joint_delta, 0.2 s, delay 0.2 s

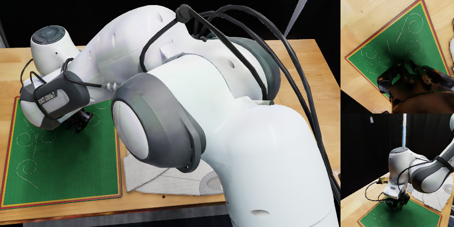R joints 27 43 10 -98 -12 141 -109, 541 392 18, 0 0 -100, -48 -88 1, 23. Camera -8 214 856, 57 -10 -81, -6 -100 8

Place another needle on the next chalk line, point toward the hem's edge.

R500518499507501512501498
